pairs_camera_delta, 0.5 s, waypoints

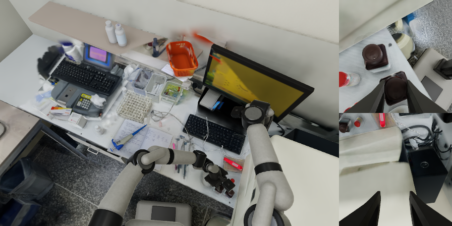R 366 72 787, 31 56 76, 53 -77 35, 36. L 258 378 987, 36 83 43, -81 51 -29, 26. Camera 1128, 1 -48 -88

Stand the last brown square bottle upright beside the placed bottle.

R: position x=+0 y=+0 z=+0 grip=+1 | L: position x=+2 y=+7 z=+13 rotation rx=+0.3 ry=+0.4 rz=-0.4 grip=+14
